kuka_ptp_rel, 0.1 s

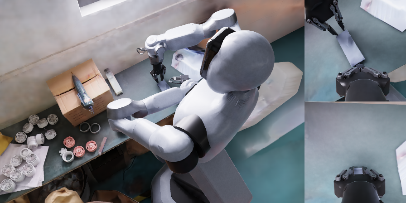R joints 10 45 -65 87 164 -30 73, 438 -230 56, -13 -5 -99, -27 -96 8, 27. L joints 0 -92 77 -99 -119 22 -80, 298 -192 48, 38 -18 -91, -68 -72 -14, 0. Camera -123 473 1311, 34 -39 -86, -75 -66 0

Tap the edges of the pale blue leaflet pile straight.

R: GRIP(26.2)
L: PTP_REL {A1 0.08, A2 0.00, A3 -0.08, A4 0.06, A5 0.03, A6 0.10, A7 0.00}
